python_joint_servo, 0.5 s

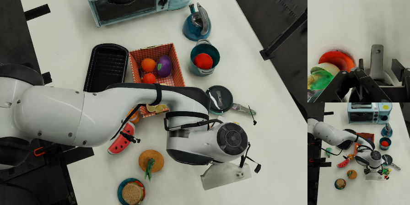R joints -26 55 -3 -60 4 116 -111, 689 -359 91, 1 0 -100, -99 13 -1, 55. Camera 499 -375 963, 12 27 -95, 92 -39 0
arm.servo_j([-0.455, 0.956, -0.046, -1.054, 0.064, 2.029, -1.937])
arm.gripper.move(0.055)

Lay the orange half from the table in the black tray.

arm.servo_j([-0.453, 0.570, -0.018, -1.662, 0.153, 2.329, -1.794])
arm.gripper.move(0.060)
